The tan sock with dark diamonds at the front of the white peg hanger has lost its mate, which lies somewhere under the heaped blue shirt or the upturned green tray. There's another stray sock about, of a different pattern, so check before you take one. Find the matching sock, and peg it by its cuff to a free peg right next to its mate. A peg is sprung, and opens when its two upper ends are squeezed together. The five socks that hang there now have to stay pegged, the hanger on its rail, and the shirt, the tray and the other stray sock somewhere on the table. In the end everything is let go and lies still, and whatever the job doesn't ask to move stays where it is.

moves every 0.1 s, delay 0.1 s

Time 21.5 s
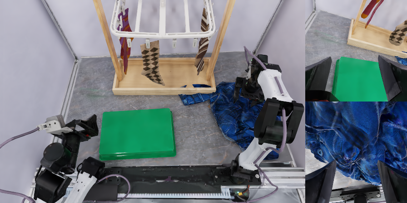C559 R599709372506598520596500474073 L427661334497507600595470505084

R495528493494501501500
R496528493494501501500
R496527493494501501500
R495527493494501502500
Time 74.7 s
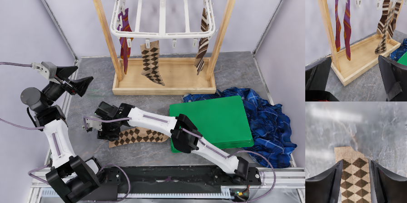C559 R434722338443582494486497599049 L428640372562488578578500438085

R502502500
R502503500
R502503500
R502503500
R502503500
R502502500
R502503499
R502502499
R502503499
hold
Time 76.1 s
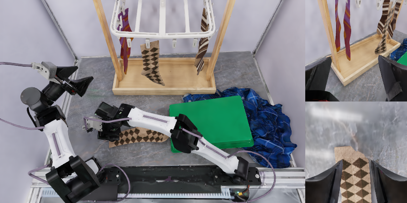C559 R435723338443582494485497599049 L428640372562488578578500438085

R500505496499496498500
R500510493499494497500
R500511493499493497500
R501510492499493497500
R499503493499493499500
R497498493499494500500
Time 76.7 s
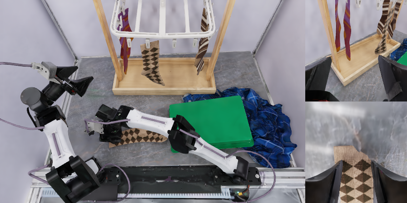C559 R436730337448585490481500598049 L428640372562488578578500438085

R496496493499494501500
R497498494499496500500
R499501494499496500500
R498501495
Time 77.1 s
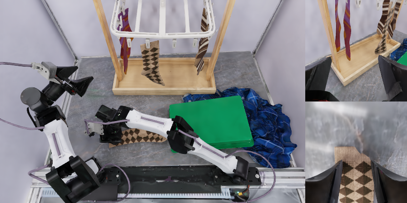C559 R436731336448585488478501598049 L428640372562488578578500438085

R498499495
R498499495
R498499495
R499499495
R499499495
R499499495
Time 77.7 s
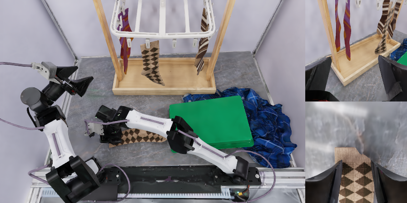C559 R436732336449585487477501597049 L428640372562488578578500438085

R498496497
R498496498
R499496500
R499496501
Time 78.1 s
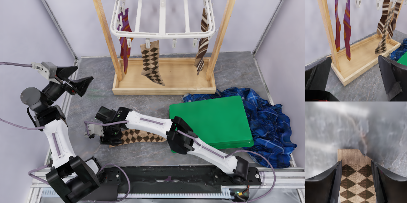C559 R436732335449585486476502597049 L428640372562488578578500438085

R499496501
R499496501
R499496501
R499496501
R499496501
R499496501
R499496501
R499496501
R499496501
R499497501
R500498501
hold
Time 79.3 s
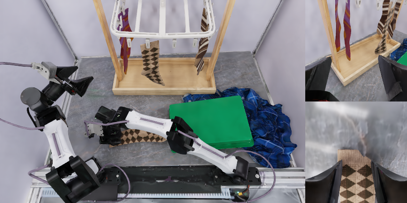C559 R435731335448584486476501597049 L428640372562488578578500438085

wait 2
R502504500500501498500
R502506500
R502506500
R502511500500500498500
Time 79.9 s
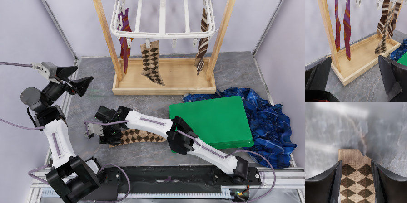C559 R435731335448584486476501597049 L428640372562488578578500438085

R503514500499500497500
R503514499499500497500
R503516499499501496500
R504520499499501496500
R503520499499500496500
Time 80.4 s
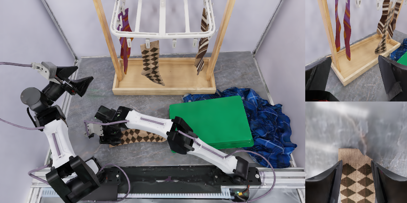C559 R435731335449585486476501597049 L428640372562488578578500438085

R504523499499500496500
R505525499499500495500
R505524499499501496500
R505524499499501495500
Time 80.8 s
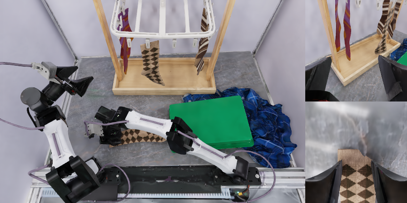C559 R435732335449585486476502597049 L428640372562488578578500438085

R505526499499501495500
R505525499499500495500
R505526498499500495500
R500500500500500500500
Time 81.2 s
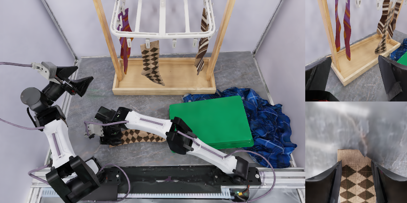C559 R436733335449585485476502597049 L428640372562488578578500438085

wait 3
R499501499
R498501499500500501500
R499507499499499500500
R500515498
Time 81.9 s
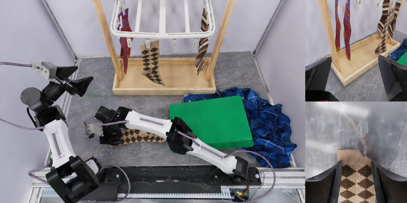C559 R435732335449585486476502597049 L428640372562488578578500438085

R501518498498499498500
R501519498
R502520498498500497500
R503522498498500497500
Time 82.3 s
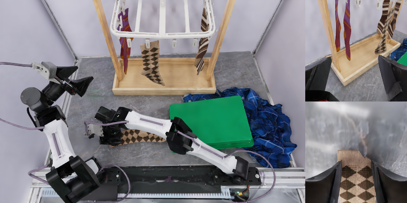C559 R435733334449585485475502597049 L428640372562488578578500438085

R503524498498500496500
R504527498498500496500
R504530498498500495500
R505530498498500495500
R505530497498500495500
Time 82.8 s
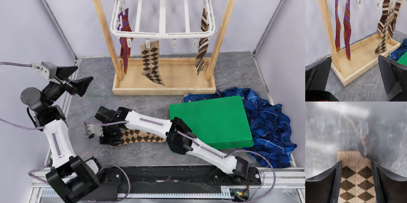C559 R435733335449585485475502597049 L428640372562488578578500438085

R506530497498500495500
R506530497498500495500
R506530497498500495500
R506530497498500495500
R507530497498500494500
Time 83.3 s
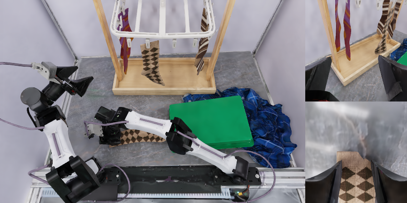C559 R434733335448584485475502597049 L428640372562488578578500438085

R508529496497500494500
R509529496497500493500
R509528496497500493500
R507520497499500495500
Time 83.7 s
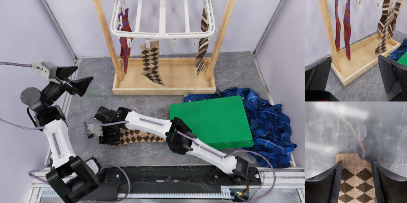C559 R434733335447584486475501597049 L428640372562488578578500438085

R507512497501500497500
R507513497501500497460
R508513497501500496460
R509513496500500495463
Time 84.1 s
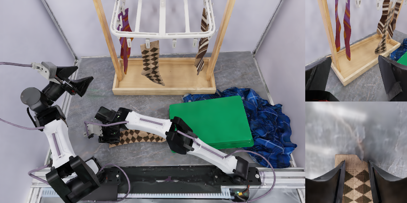C559 R433733335446583487475499597033 L428640372562488578578500438085

R510513496500500494472
R510513496500500494472
R510513496500500494472
R510513496500500494490
R510513496500500494490
R510513496500500494490
R510513496500500494490
R510513496500500494490
R510513496500500494490
R510513496500500494490
R510513496500500494490
R512498497498500499490
R514483497496500504490
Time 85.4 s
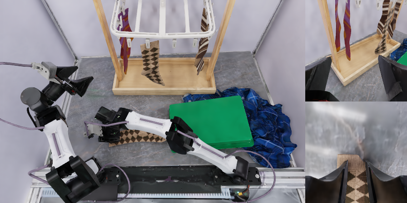C559 R433733335445583487475499597029 L428640372562488578578500438085

R514483497496500504490
R513468498495500508490
R510454502495500513490
R509453503496500512490
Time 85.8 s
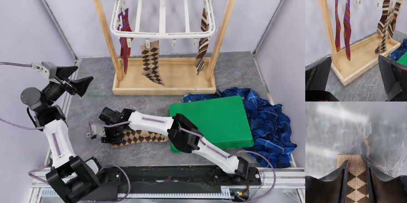C559 R436732333443580483473501596028 L428640372562488578578500438085

R507439506496501516490
R503426509497502520490
R499429508499502520490
R494425509500501521490
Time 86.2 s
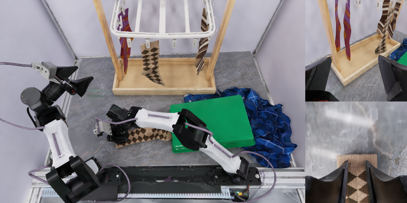C559 R443729333440577478474507596028 L428640372562488578578500438085

R493421509500501524490
R500421507499501525490
R506419508498502525490
R500425510500502522490
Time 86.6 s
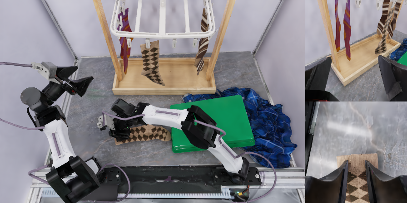C559 R444719333430568476475507596028 L428640372562488578578500438085

R498420510500502524490
R501419508500501525490
R507420505499501525490
R505428506500501522490
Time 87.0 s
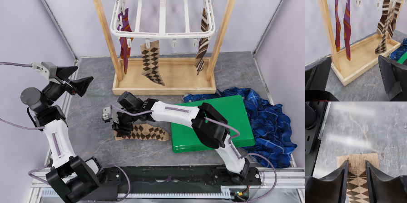C559 R446708335421557476476507597028 L428640372562488578578500438085

R503422508501502524490
R505420507501503525490
R509419506500503525490
R507426506501503522490
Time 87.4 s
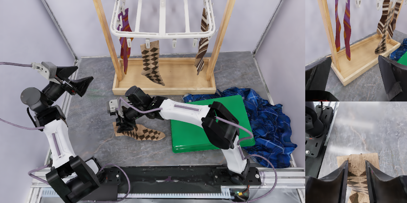C559 R448697337414545477478507597028 L428640372562488578578500438085

R506421507502503524490
R508420506502503524490
R512419506502504525490
R510427506503504521490
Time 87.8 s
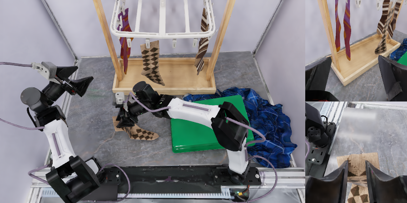C559 R450686338407532479481507598028 L428640372562488578578500438085

R510422507503504523490
R512420506503505524490
R515420506502505524490
R514430505503505520490
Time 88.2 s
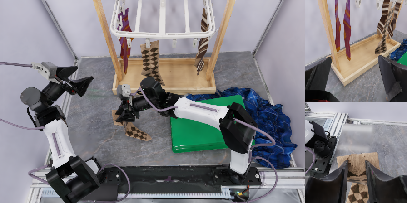C559 R452675340403519483484506599028 L428640372562488578578500438085

R514424506504506522490
R517423507504508523490
R517428508503508522490
R520424513504512524490
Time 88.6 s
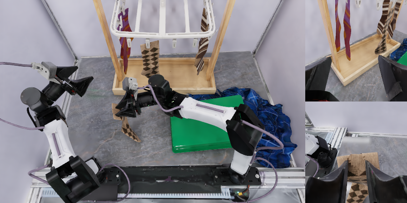C559 R454665341401507486487506599028 L428640372562488578578500438085

R521420516505515525490
R519432513505513521490
R520433516506516521490
R522435519506519521490
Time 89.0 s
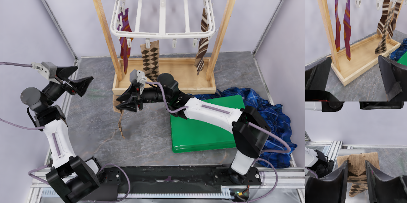C559 R457653345400493495495504600028 L428640372562488578578500438085

R523441523506524520490
R525442527507527520490
R525446529508530519490
R525450530509531518490
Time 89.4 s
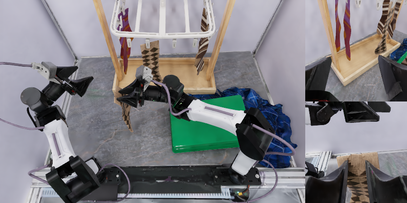C559 R459648351402484512512503599028 L428640372562488578578500438085

R525454530510532517490
R525455528511532516490
R526455528511533516490
R527455529511534516490
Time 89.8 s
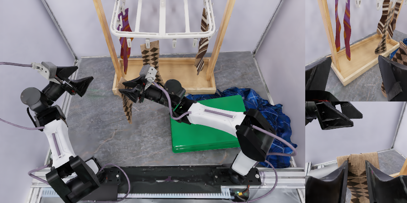C559 R462646360409477535536500593028 L428640372562488578578500438085

R527458528510532515490 L512494507502504497490
R526464528509530513490 L524489515504509495490
R523471525507526512490 L529486519506512494493
R522473524507526511490 L531482522507513493490
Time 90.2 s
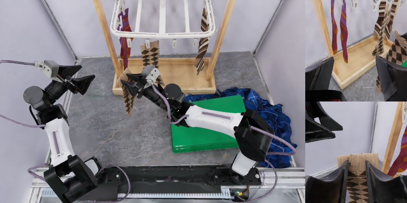C559 R466642367423468555559496581028 L433640374566486574575498433075

R522471522507525512490 L530474522509512493490
R522467519508523512490 L529468519511510494493
R522465520508523513490 L532464519513511493491
R522463521509523513490 L531465519513511492492
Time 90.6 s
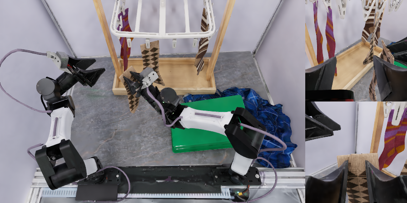C559 R467645373433466566572495570028 L442639380574481564565494424065

R520460518509519514490 L525469516512509492494
R519463517509517513490 L522472515510508492500
R518466516509515513490 L518473512510506492500
R517467515509514513490 L518472512510506492500
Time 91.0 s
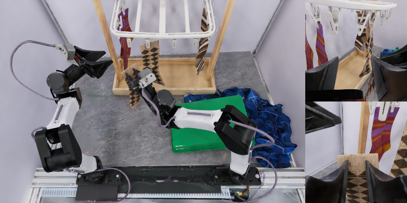C559 R469648380446463575583493556028 L452634386580471553554496416058

R516466511508511512490 L513478509508504493500
R516466510507510512490 L509481508507503494500
R515463509507508512490 L507481506506503494500
R514463508507508512490 L508481507506503495500
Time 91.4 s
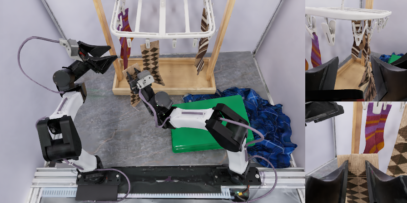C559 R470651383453460579587493549028 L456631389581465547549497413058

R513467508507507511490 L508483507505503495500
R514469509506507510490 L507486506505502495500
R514469509506507510490 L506486506505502495500
R514468509506507510490 L506486507504502495500
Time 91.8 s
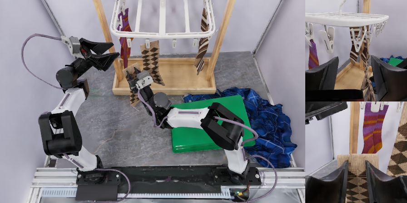C559 R469652385456458579588494546028 L459630390581461543546498411058

R515466508506506510490 L505486506504501496500
R515465506506506510490 L502487504503501496500
R515464505506505510490 L501489502503500497500
R514463504506505510490 L500489503503500497500
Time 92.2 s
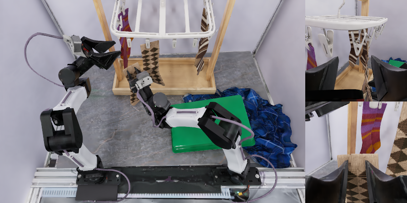C559 R469654386457458580589494544028 L460629391581459541545498410058

R514463504506504509490 L499491503502500497500
R513464504505504509490 L499491503502500498500
R513464503505504509490 L500493503
R512467502505503508490 L500495501
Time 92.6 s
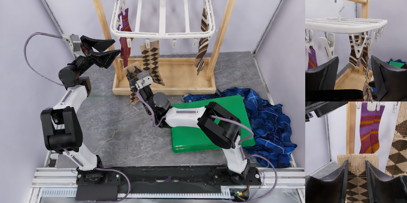C559 R470651387460456580590495543028 L460627392581457540544499410058

R510476500503502506490 L500497501
R507486499502501503490
R504490498
R503491497
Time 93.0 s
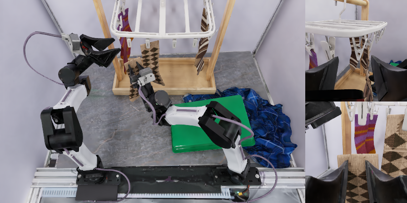C559 R472647388464451580591498540028 L460626392580456540544500410058

R502491497
R502492497
R501495498
hold
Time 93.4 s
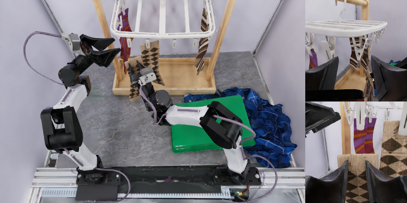C559 R473644387465450579592499540028 L460626392580456540544500410058

R498502500
R498504501
R498504500
R498504500
R498503500
R498503500
R498503500
R498503500
R498503501
R498503500
R498501504 L507498501501500498500
R498499507 L514494502502500496500
R497498510 L520492504502501494500
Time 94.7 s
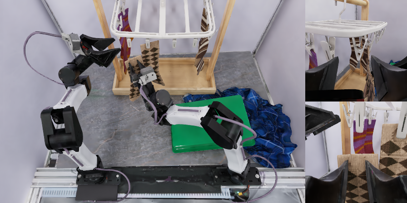C559 R473643387465450579592499540028 L461626392580456540544499410058

R497497512 L521490506503500493500
R497500514 L518490508503499493500
R495503514 L516491509503497494500
R494506514498499498490 L514492509503497495500
